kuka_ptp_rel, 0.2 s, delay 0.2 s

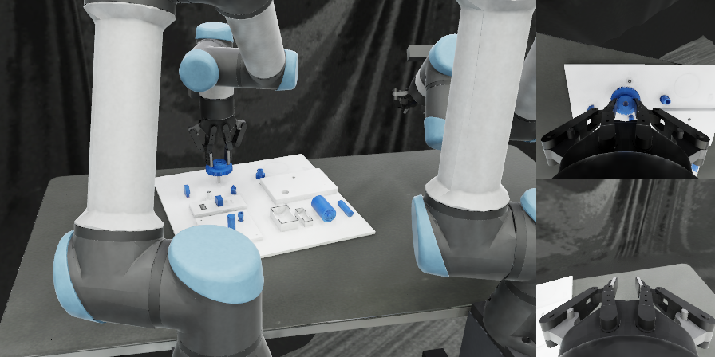R joints -199 -86 143 -197 -86 -4, 520 -266 190, 75 -18 -64, -22 -97 1, 34. L joints -200 -65 104 -128 -90 -29, 593 171 72, 0 0 -100, 14 -99 0, 31. Camera -603 313 661, 86 -19 -47, -21 -98 0

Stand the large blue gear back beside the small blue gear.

R: GRIP(33.9)
L: PTP_REL {A1 -1.63, A2 1.65, A3 -2.22, A4 0.58, A5 0.00, A6 -1.63}
L: GRIP(0.0)
